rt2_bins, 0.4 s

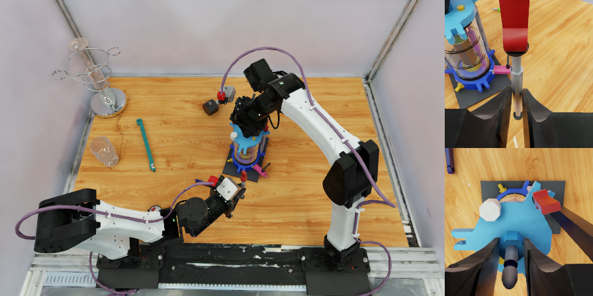R 346 -44 197, 15 49 -86, 96 -28 0, 26. L 167 -26 164, 69 -72 -9, -72 -69 -4, 10. Camera -163 7 962, 50 3 -86, 2 -100 -2

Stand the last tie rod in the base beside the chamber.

0 128 128 128 128 128 128 255 161 137 97 132 128 131 255
